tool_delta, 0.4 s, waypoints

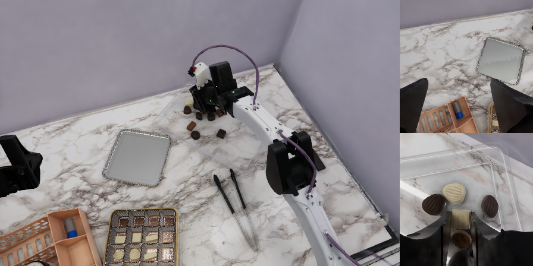R -6 734 585, -60 59 53, 67 2 74, 24. L -350 429 208, -13 42 90, 99 -1 15, 87. Camera 765, 0 85 53, 100 0 0

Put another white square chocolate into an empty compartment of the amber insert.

R520498481499502499488
